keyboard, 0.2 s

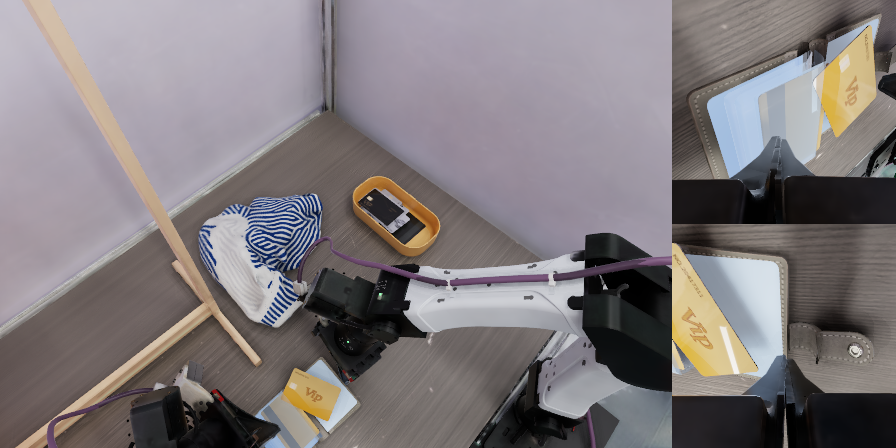R 17 728 176, -33 94 -4, 73 28 63, 0. L -102 728 96, 42 74 53, 57 -66 48, 0. Camera 759, 0 84 54, 100 0 0

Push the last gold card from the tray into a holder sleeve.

-
